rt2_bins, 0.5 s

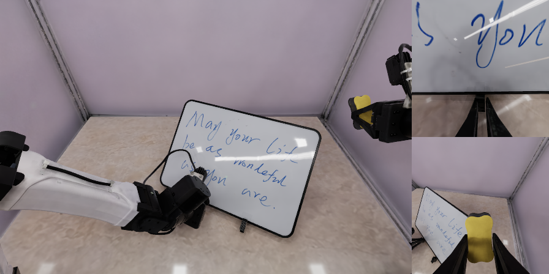R 276 -329 335, 88 17 -45, 19 -98 1, 37. L 255 36 32, 61 -29 -74, -44 -90 -1, 13. Camera -86 2 583, 76 0 -65, 0 -100 -1

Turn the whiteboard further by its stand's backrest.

0 128 128 128 128 128 128 255 121 94 128 129 126 178 255
